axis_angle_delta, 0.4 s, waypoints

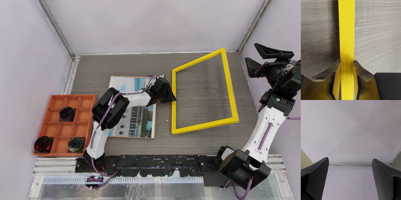R 330 -372 424, 99 11 1, 1 4 -100, 68. L 362 -96 28, 48 -55 -68, -5 -79 61, 20. Camera -172 15 954, 50 2 -87, -1 -100 -2

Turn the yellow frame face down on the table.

right position: 0.0 0.0 0.0; gripper: 6.8
left position: 1.2 -0.7 3.5; rotation: -0.99 -0.03 -0.12 11.4; gripper: 0.0
